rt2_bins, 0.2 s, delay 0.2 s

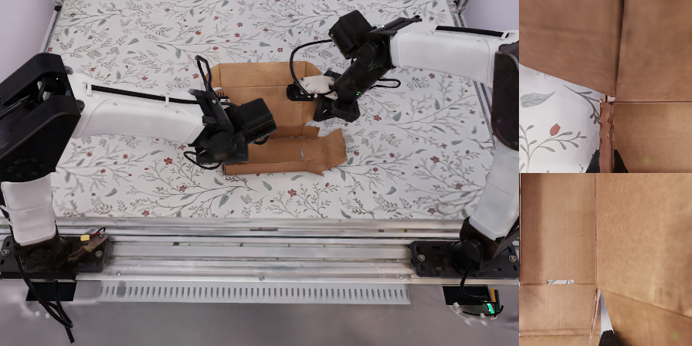R 299 -125 68, -5 43 -90, 100 7 -2, 0. L 230 82 36, 41 3 -91, 6 -100 -1, 8. Camera -179 13 750, 45 -1 -90, 1 -100 2

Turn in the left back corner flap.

0 122 128 127 128 128 128 255 128 128 128 128 128 128 238
